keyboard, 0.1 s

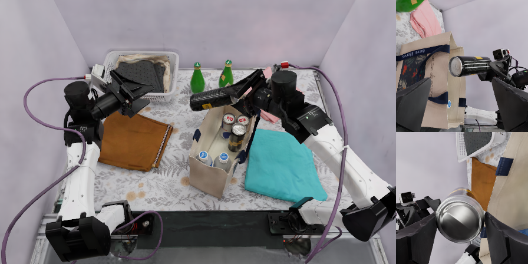R 93 611 498, -58 36 73, 45 89 -9, 58. L -160 604 498, 68 13 73, 32 -94 -14, 85. Camera 971, -1 86 52, 100 1 0

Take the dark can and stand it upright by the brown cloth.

R> a1 f4 q1 j2 x41 L> d2 w1 k1 l1
